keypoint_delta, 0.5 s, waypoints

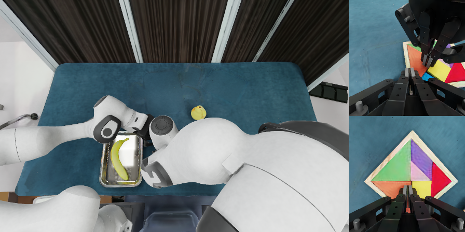R -39 849 197, 0 100 -1, -87 -1 -50, 1. L -60 848 246, 69 66 -29, -38 0 -92, 1. Camera 877, 0 92 40, 100 0 0

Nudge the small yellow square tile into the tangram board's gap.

R498488499495501499503501504 L499504502502500504498500495
